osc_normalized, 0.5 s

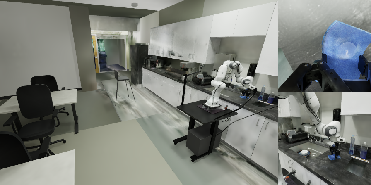R 465 -191 61, 0 0 -100, 41 91 0, 55. Camera -1986 -1243 895, 42 84 -35, 90 -45 0

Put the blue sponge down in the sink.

[0.003, 0.003, -0.001, 0.000, 0.000, 0.000, 0.65]
